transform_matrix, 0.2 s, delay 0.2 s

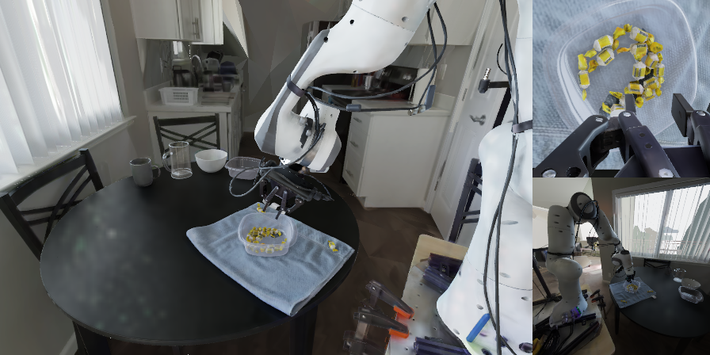R 513 -24 125, 34 8 -94, 91 20 35, 35. Camera 139 569 548, 51 -76 -41, -83 -56 2
matrix: -0.218 0.914 0.343 0.513 0.976 0.204 0.075 -0.024 -0.001 0.351 -0.936 0.125; gripper: 0.035

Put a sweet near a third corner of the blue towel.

matrix: -0.209 0.919 0.336 0.515 0.978 0.197 0.068 -0.024 -0.003 0.343 -0.940 0.120; gripper: 0.036
